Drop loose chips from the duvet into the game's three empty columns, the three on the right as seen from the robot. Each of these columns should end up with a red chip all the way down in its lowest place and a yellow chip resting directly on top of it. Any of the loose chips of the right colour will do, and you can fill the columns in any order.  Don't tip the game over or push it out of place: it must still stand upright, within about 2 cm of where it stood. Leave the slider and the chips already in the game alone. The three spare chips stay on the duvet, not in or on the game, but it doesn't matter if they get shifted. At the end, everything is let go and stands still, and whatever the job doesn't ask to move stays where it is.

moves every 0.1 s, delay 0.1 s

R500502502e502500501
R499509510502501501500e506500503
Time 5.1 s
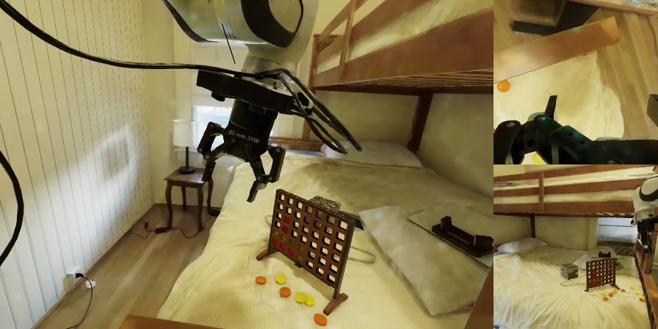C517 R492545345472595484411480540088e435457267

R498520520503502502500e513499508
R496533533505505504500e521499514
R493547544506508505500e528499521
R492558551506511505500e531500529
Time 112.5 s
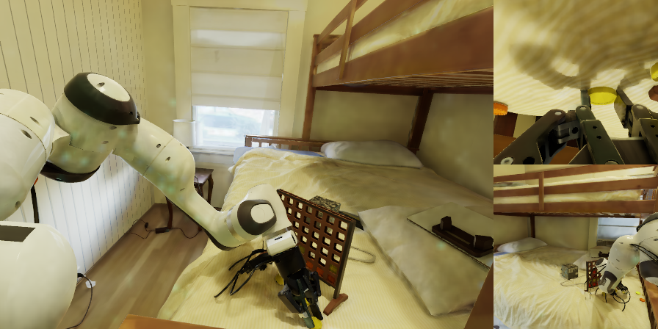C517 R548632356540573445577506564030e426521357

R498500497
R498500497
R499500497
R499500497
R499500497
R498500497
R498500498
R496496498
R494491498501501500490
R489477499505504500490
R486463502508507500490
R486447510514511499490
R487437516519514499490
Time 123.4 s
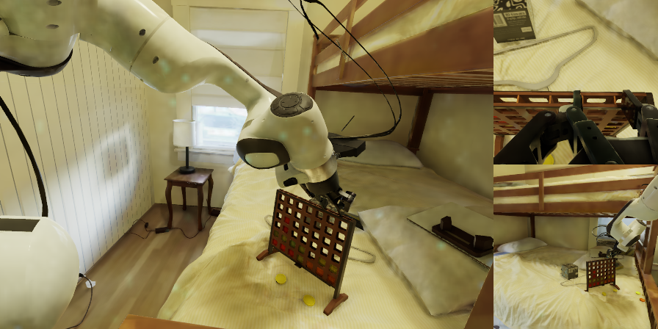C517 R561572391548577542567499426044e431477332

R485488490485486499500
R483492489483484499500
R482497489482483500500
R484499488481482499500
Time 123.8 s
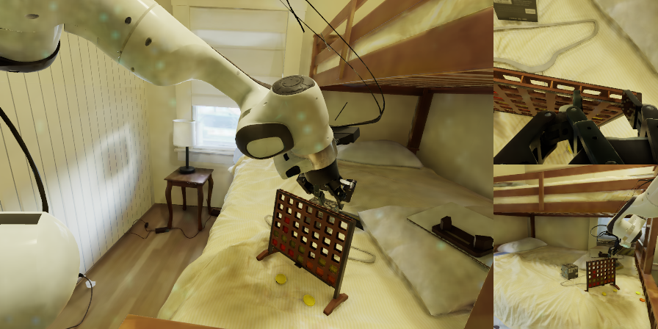C517 R558568388545582537577487437044e427476330

R485500487480481498500
R487500487479480498500
R487501487479480497500
R488501488479480497500
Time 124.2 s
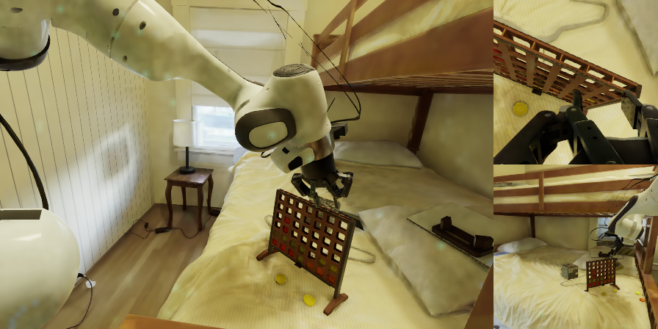C517 R554567386540587529586475456044e424475329

R489503488478479496500
R490505488478479496500
R491507489478479496500
R491509489478479497500
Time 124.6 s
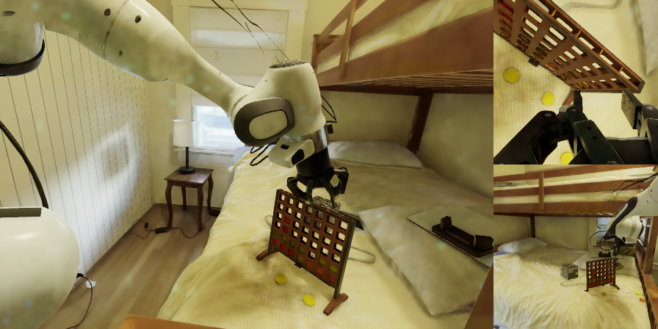C517 R551568383538591518592466480044e421477330

R492511490478479497500
R493513491478479497500
R494516492478479497500
R495520494478479497500
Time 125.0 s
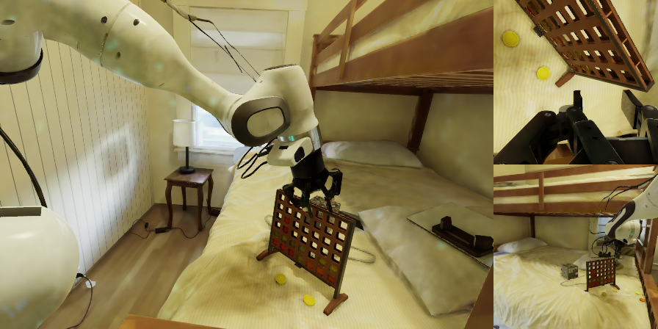C517 R548571380538592507592462505044e418479332

R496524495478478497500
R497527495478478497500
R500530495478478496500
R502532495478479496500
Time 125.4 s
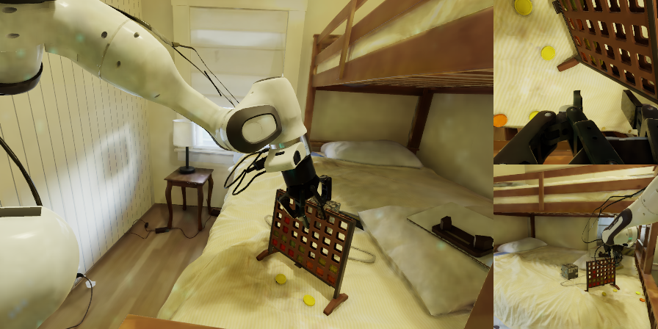C517 R545577379540592496588463532044e416483335

R505534496478478495500
R507535498478478495500
R508537499479477495500
R508539500479477495500
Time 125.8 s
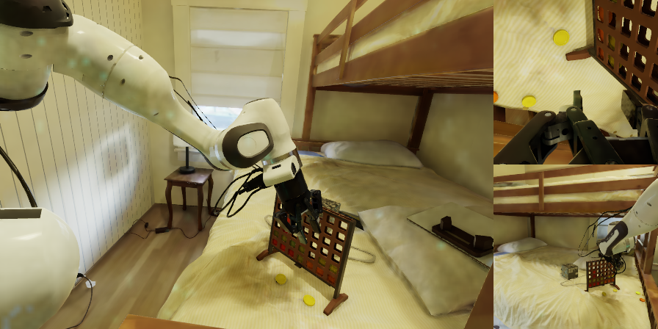C517 R544587377543589485578471555044e415489340

R508540502479477495500
R508541502479477495500
R509543503479477495500
R509544504479476495500
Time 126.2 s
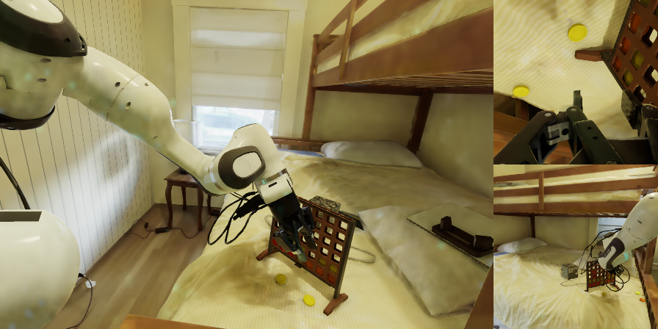C517 R544599375550584477565482574044e414497345

R510546505480477495500
R511544506481478496500
R510537506485482497500
R511531507489486498500
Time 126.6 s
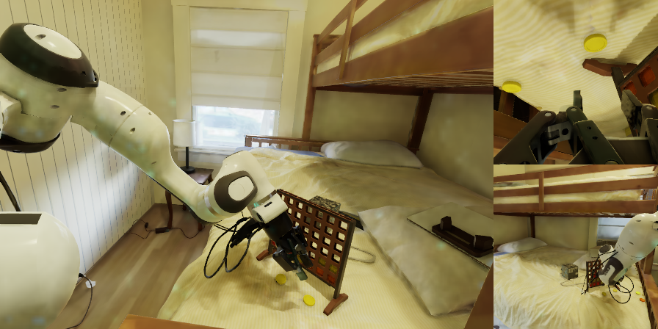C517 R544612374558577472549496587044e413507350

R511526507492489499500
R510523508495491499500
R509520508496492500500
R507518509497492500500
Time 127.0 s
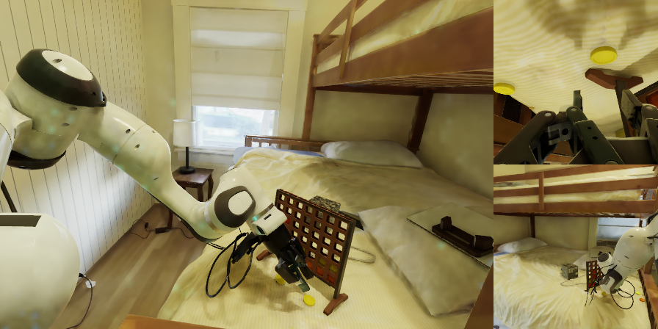C517 R546619373561573470542502591044e414514353

R506516509498493501500
R505515509498493501500
R504515509498494501500
R504515509498494501500
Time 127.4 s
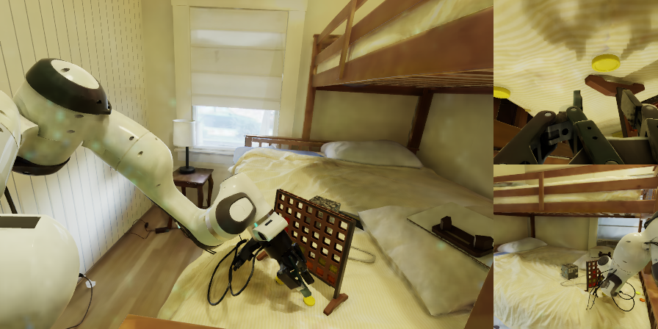C517 R547622373562572469540504592044e415517354

R503513509499494501500
R503511509499494501500
R503508509499495501500
R502506509500495501500
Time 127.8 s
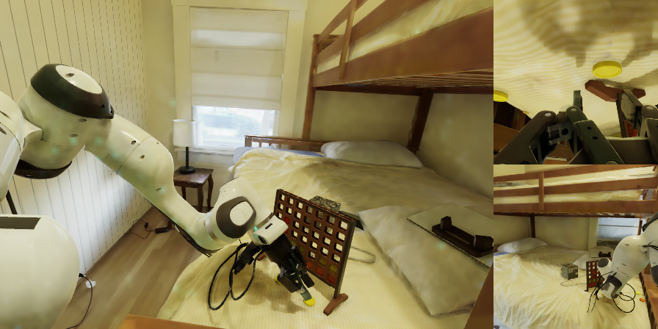C517 R548625372563571469539506592044e415519355

R502506510500495501500
R502506510500496501500
R501505508500497501500
R501504505
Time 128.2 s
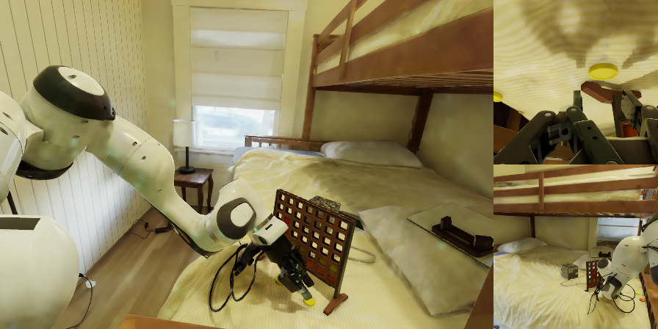C517 R548625374564571470536506593044e416519355

R500501503
hold
R498500500
R497500500
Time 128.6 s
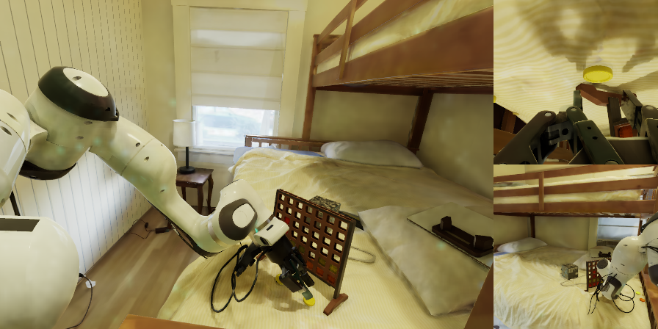C517 R549626375564571471535506594044e417519355

R497499500
R498499500
R498499499
R498499499
R498499499
R498499499
R499500498
R499500497
R499500497
R499500498
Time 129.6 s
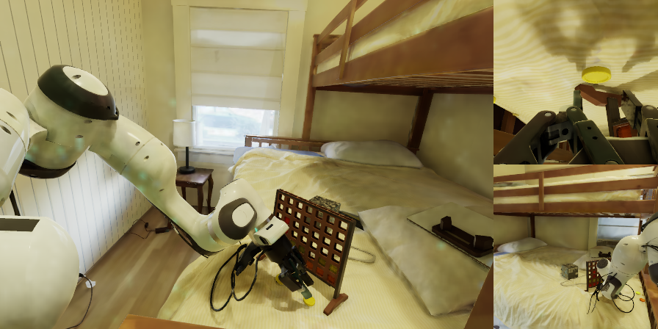C517 R549626375564572472535506594044e417519355

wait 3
R500504499502500501500
R501508499503500501500
R501508499503500501500
R503509499504500501500
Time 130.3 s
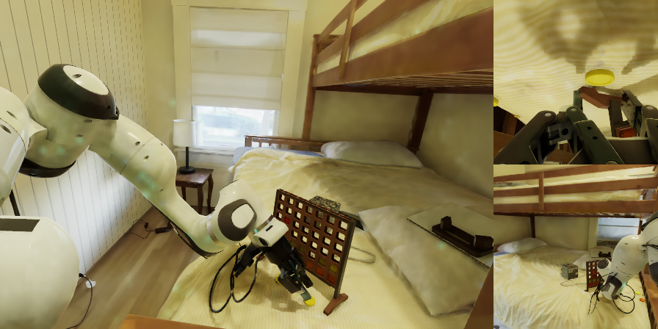C517 R548627374563572472535506594044e417518355

R504510500504500501500
R505511500505500501500
R505509500505501501500
R505509500504501501500
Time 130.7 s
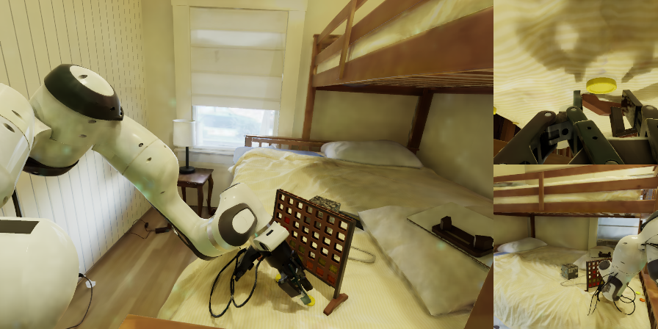C517 R548630374563573474534505594044e419518356

R504510500503501501500
R503508501503501501500
R503507502
R504505503
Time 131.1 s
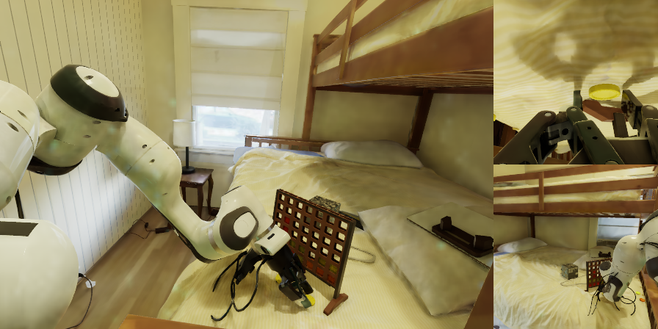C517 R548631373562574474534504594044e421518356

R504503503
R504503503
R504503503
R504503503
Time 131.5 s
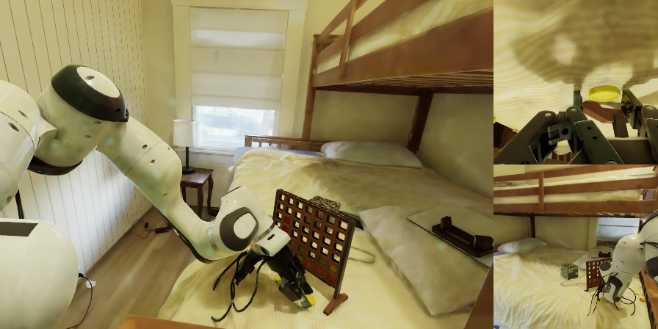C517 R548632373562574475535503594044e421518356

R504502502
R503501502
hold
hold
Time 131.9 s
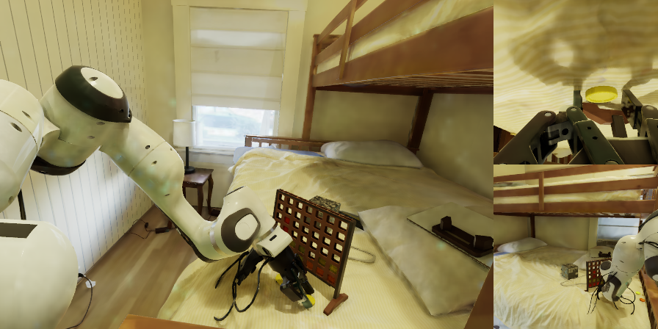C517 R549632374561575476535502594044e422518356

hold
hold
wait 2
R500500499499500499460
R500500499499500499460
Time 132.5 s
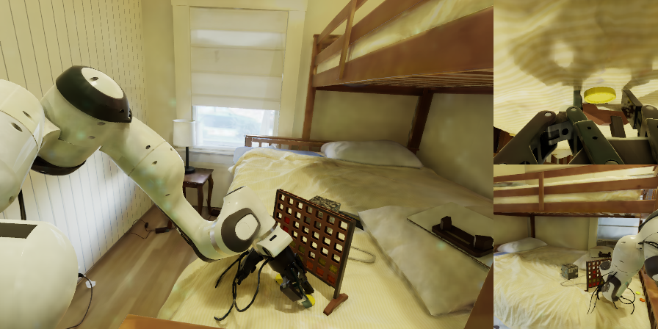C517 R549632374561575476535502594043e423518356

R500500499499500499460
R500500499499500499468
R500500499500500499470
R500500499500500499470
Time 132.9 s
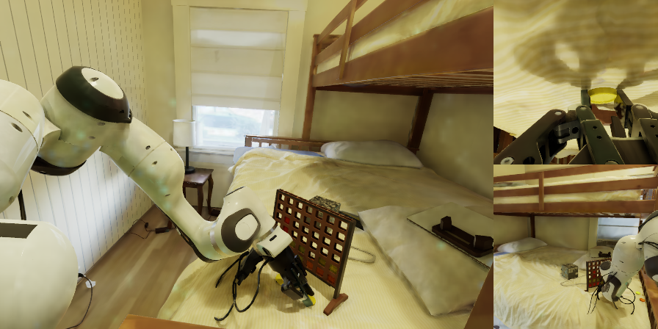C517 R549633374561575476535502594030e422519356

R500499500500500499470
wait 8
R500494499501501500490
R499489500502502500490
R496477501506507501490
